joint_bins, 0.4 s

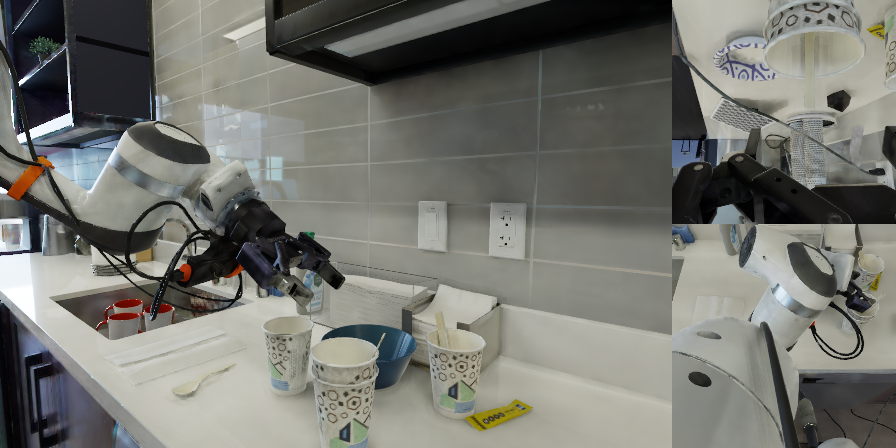R joints 123 39 -115 -146 -28 134 100, 468 -78 212, 20 -79 -57, 97 25 -1, 83. Camera 101 -420 350, 75 66 -9, 66 -75 -1

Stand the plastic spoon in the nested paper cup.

128 128 128 128 128 128 128 255
